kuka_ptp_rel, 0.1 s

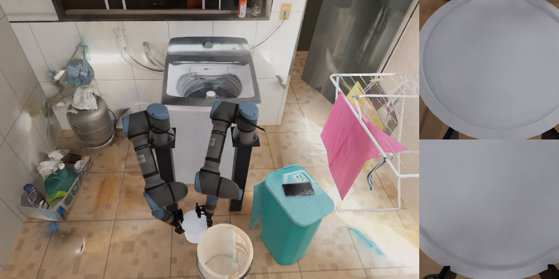R joints -287 -213 -87 34 84 62, -208 -17 171, -2 12 -99, 98 18 1, 87. L joints 113 -220 -79 36 120 -76, -241 152 168, 9 -50 -86, -98 -18 0, 88. Camera -1206 22 2107, 68 -3 -73, -3 -100 1

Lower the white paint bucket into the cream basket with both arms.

R: PTP_REL {A1 -0.15, A2 1.24, A3 -1.32, A4 0.11, A5 0.01, A6 -0.15}
R: GRIP(87.6)
L: PTP_REL {A1 -0.84, A2 1.38, A3 -1.68, A4 -0.17, A5 0.09, A6 -0.97}
L: GRIP(87.4)
